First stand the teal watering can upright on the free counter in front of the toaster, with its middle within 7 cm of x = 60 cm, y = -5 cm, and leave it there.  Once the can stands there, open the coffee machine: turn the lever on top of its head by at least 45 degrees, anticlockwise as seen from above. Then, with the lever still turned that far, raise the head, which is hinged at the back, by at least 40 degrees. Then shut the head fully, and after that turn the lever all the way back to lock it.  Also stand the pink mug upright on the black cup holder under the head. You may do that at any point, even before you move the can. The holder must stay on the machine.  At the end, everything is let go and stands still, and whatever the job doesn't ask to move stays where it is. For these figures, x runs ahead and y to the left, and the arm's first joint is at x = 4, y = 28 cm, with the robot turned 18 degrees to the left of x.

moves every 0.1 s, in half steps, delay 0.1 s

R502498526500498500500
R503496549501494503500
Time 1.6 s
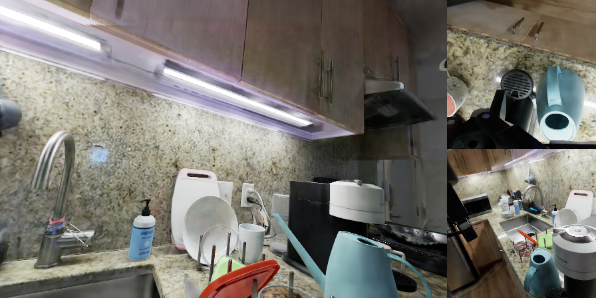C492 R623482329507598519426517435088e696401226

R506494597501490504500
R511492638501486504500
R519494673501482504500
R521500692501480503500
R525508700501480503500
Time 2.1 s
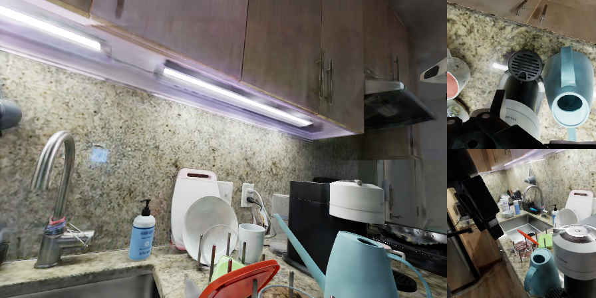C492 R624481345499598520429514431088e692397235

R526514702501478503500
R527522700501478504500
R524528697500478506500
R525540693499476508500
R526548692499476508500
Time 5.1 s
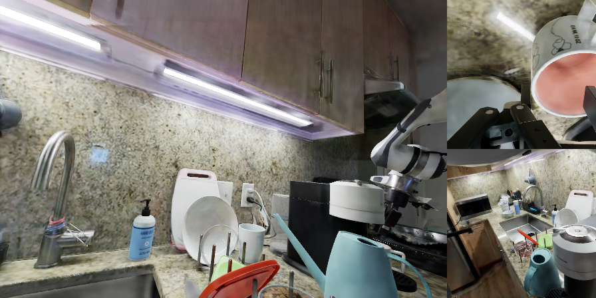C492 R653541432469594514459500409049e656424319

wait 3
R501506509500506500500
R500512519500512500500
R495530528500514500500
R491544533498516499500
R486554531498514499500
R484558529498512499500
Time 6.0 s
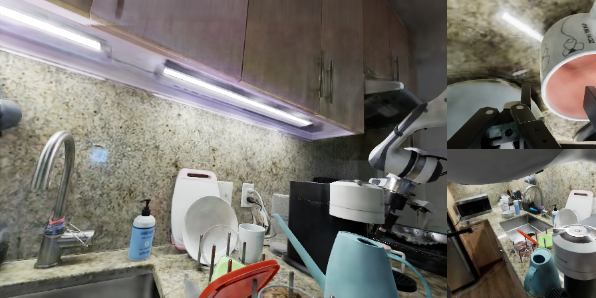C492 R653545435470594516456501410049e656427321

R484554522497510501500
R487548519497508501500
R489538515497508501500
R491530514498506499500
R492522512498506499500
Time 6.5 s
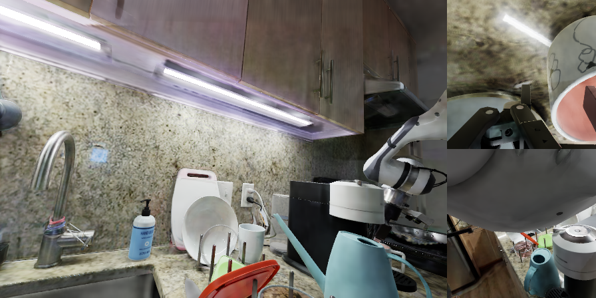C492 R650554437470594517453501411049e655434325

R492516510
R495508509497506501500
R498504508497506501500
R498500506497506501460
R499500504497506501460
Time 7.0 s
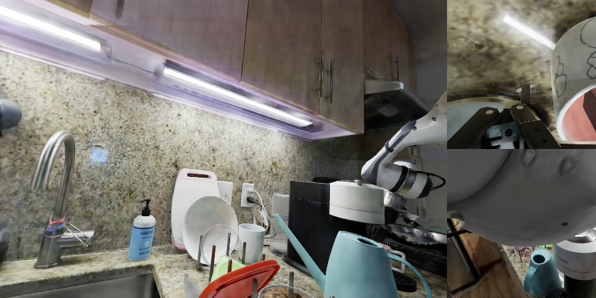C492 R649557439470594517453501412047e654436327

R497500501497506501460
R497498501497504501465
R498498499498504499476
R500500500498502499486
R501500498500500500493
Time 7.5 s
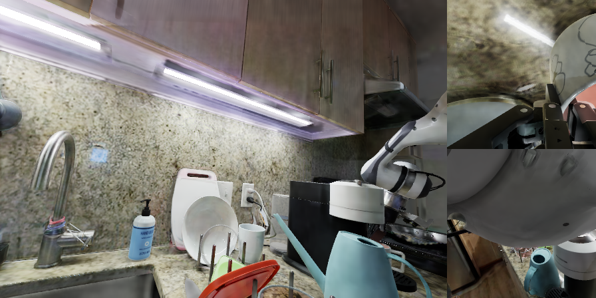C492 R649557439470594517451500413007e654437327

R501500498500500500493
R501478496500500500493
R504456495
R510422482
R516390470
R523380455
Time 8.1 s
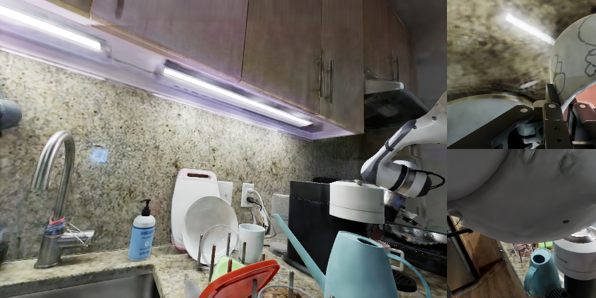C492 R649554440470594518451501413007e655435326

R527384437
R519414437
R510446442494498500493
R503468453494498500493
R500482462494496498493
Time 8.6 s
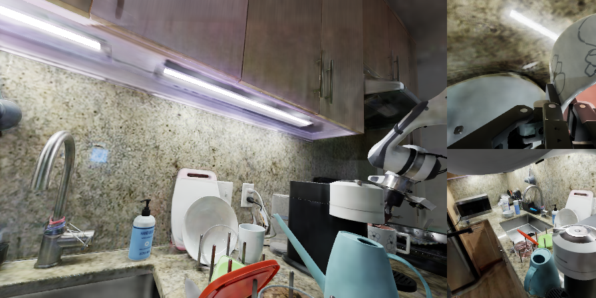C492 R653540437470593519450502413006e657425320

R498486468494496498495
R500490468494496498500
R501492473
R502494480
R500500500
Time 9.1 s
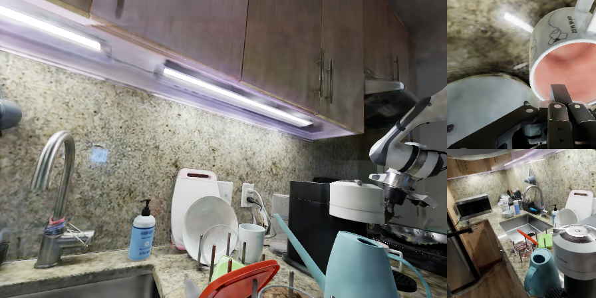C492 R652539434470594517451500413000e657423319

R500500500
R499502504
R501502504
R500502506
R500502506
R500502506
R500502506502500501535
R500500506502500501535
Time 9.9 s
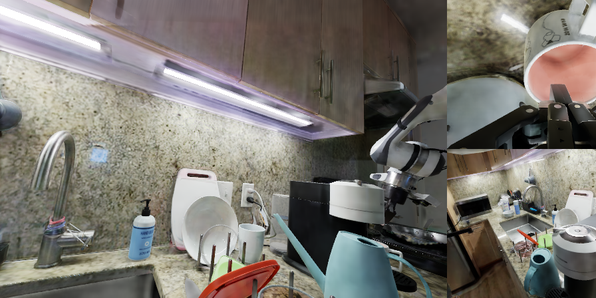C492 R652538432470594516452499412002e657422318

R500502506502500501533
R500502506502500501522
R500502506502500501512
R500502506
R503514522502504501513
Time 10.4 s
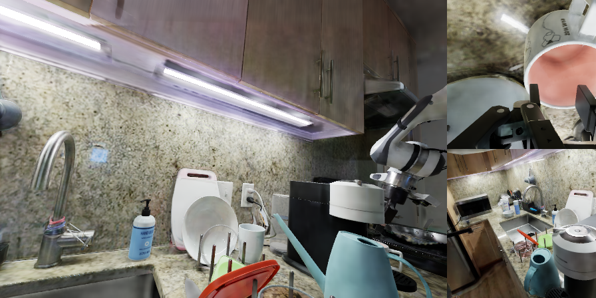C492 R652538432470594516452499412036e657422318

R506528538502506501513
R505548548502508501511
R501566555502508501500
R492574550502506501500
R485576546504506501500
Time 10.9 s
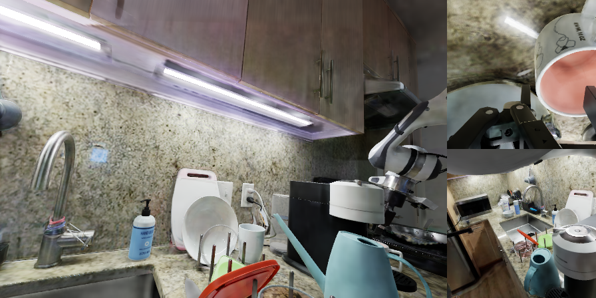C492 R654543436471594516450500413049e657426321

R482568541504504501500
R482560536503504503500
R484548530503504503500
R486540529503504503500
R489532526505504504500
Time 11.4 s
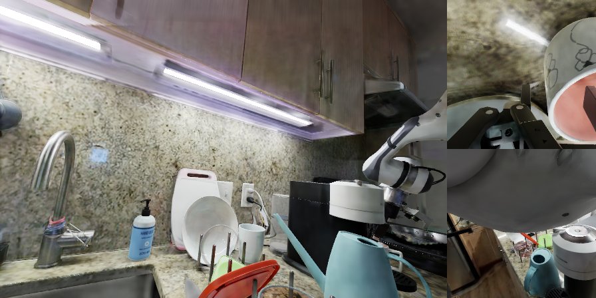C492 R651554439472595516450500414049e656435326

R490526524505504504500
R493520521503504503500
R494514517503504503500
R495510515503504503460
R495508515503504503460
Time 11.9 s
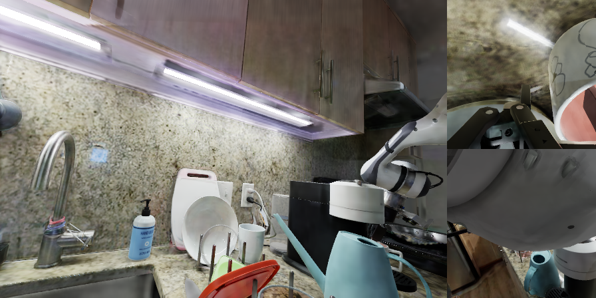C492 R650557441472595516450500414048e655437327

R496508513503504503460
R496508513503504503465
R496508511503504503476
R499506508501502503486
R501502504502500501493
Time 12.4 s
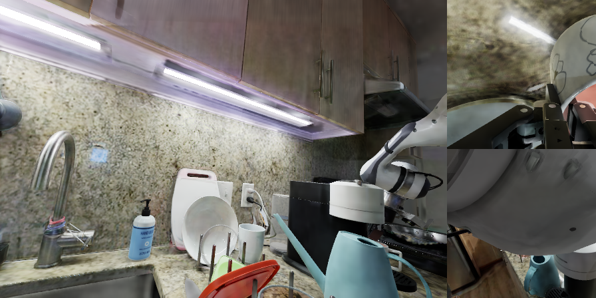C492 R650557442471594518448500414007e656438328

R499502504502500501493
R499502502500500500493
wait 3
R501482498
R501462496
R502426480
R505390466
R509374448
R509374427
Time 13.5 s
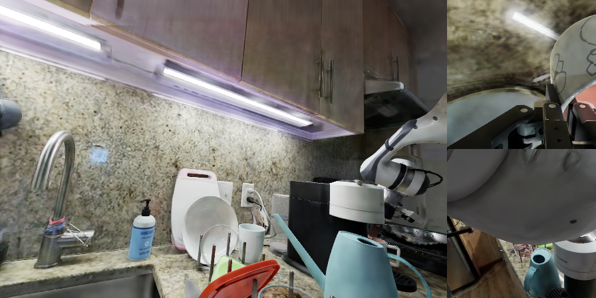C492 R650550444471593521447503415007e656435326

R508406425
R503438432494498500493
R502464444492498499493
R502478454492498498493
R502480461494496498493
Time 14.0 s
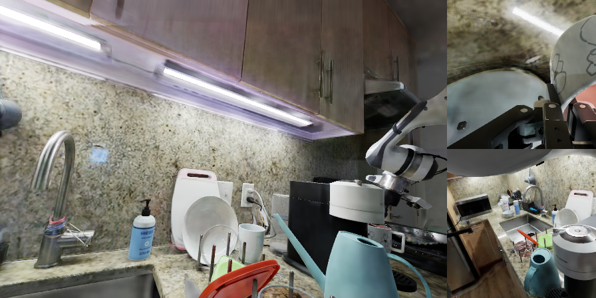C492 R651540439470593521447502415007e657426320

R502478467494496498493
R501476471
R501478479
R500486487
R500496494
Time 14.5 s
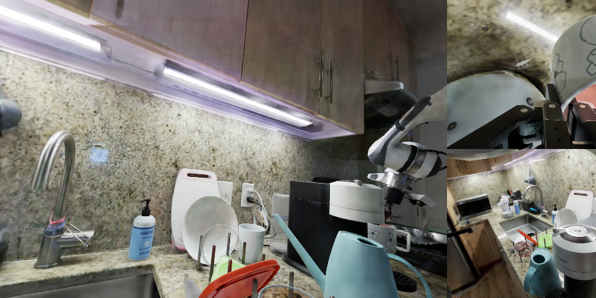C492 R651538435471594518448500414007e657423318

hold
R501508504
R500506506
R499504508
R499504508
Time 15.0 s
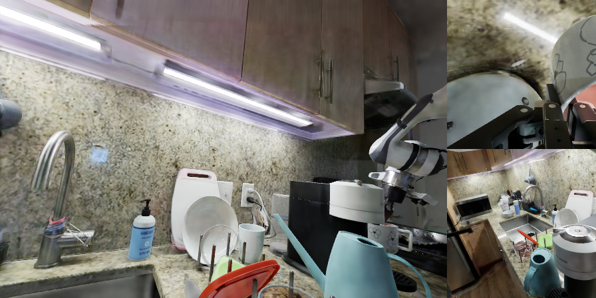C492 R651537433470594518448500414007e657422317

R499504508
R499504508
R501504509
R501504509
R501502509
R499502508
R500500506
R501500504
hold
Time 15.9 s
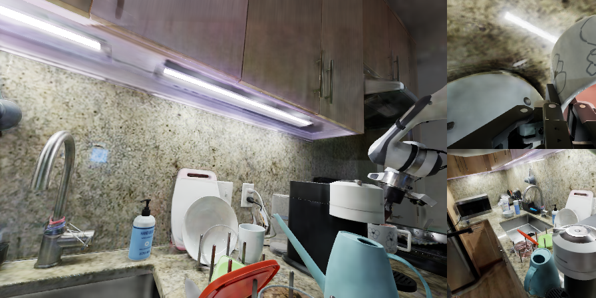C492 R651538434471594518448500414007e657422318

hold
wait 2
R497496478500506500493
R491492457501512498493
R467496426501530498493
R443500399503546497493
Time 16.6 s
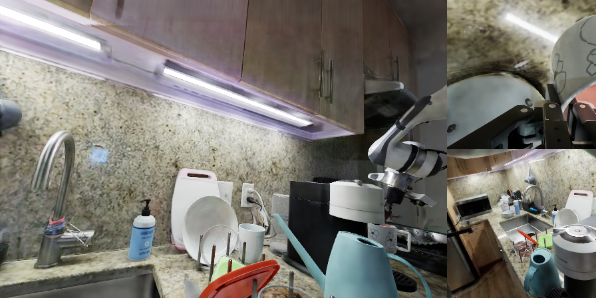C492 R651539434472594519445500416007e656421317

R436494367503550499493
R442488344502548501493
R464478334501540503493
R485470333501532503493
R498466339501526503493
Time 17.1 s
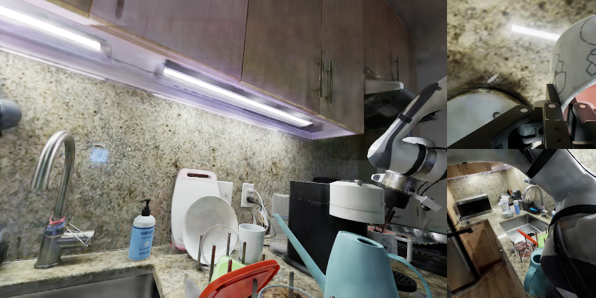C492 R640540416481595526425503434007e650412306

R502464347501522503493
R497466356501518503493
R492468365501514503493
R483472379502512501493
R477476389502510501493
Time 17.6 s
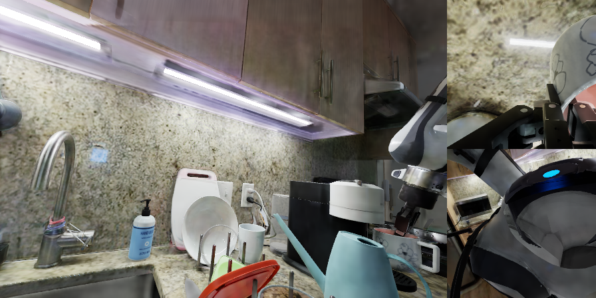C492 R638537395484595528417503444007e652402292

R465484408502508501493
R456488429504506501493
R458494455
R463500473
R473506487
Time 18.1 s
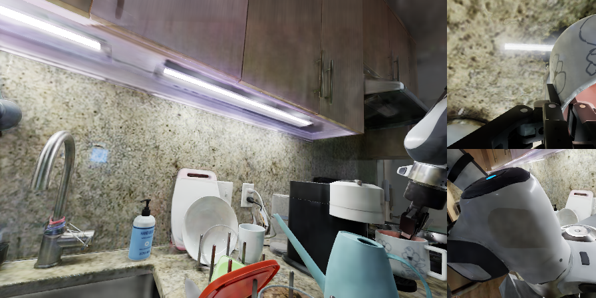C492 R630536384485595529414503448007e653399285

R478510497
R485512501
R490514505
R494510504
R499506504
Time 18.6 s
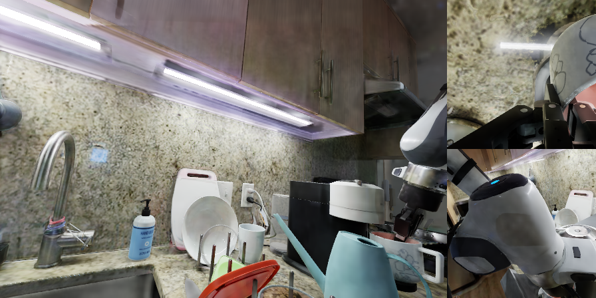C492 R626537383485595529415503448007e651399285

R504504501
R505504497
R505504497
R505504497
R506504496
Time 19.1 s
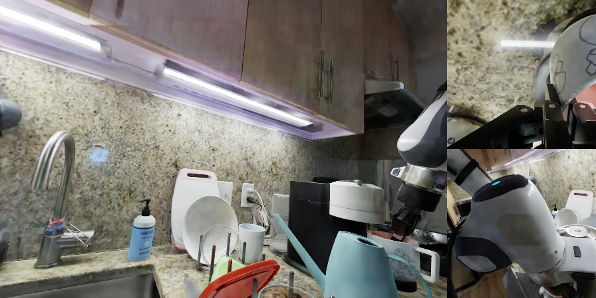C492 R625538384485594530414503449007e651400286

R506504496
R506504494
R506504494
R506504494
R506504494
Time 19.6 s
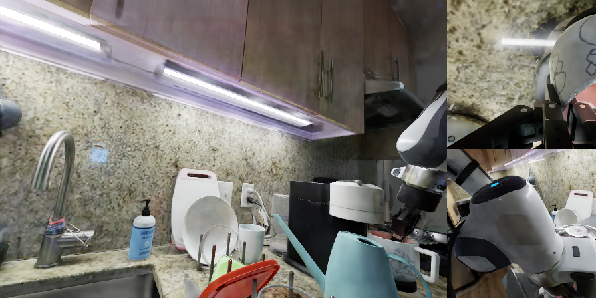C492 R625538384485594531414503449007e650400286

R506504494
R506504494498500499527
R506504494498500499527
R504504493498500499526
R498498499500500500515
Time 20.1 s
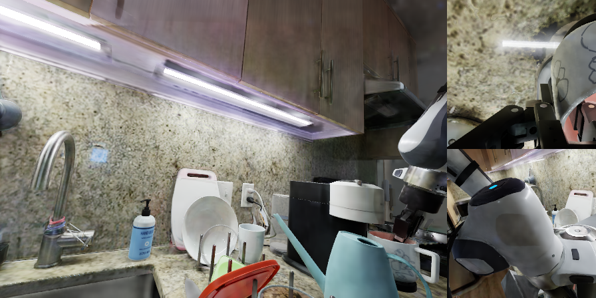C492 R627539383486594530414503449024e651400286

R492494506499500502506
R489492507
R493478502
R495464496
R499440483
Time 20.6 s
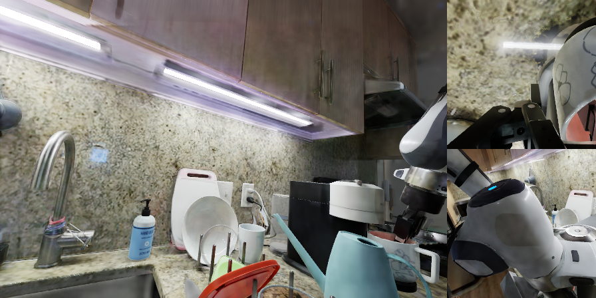C492 R627538384486594530415504448034e652399285

R502420467
R489406437495492503500
R474398412492482504500
R446414388488468504510
R427432375486460504510
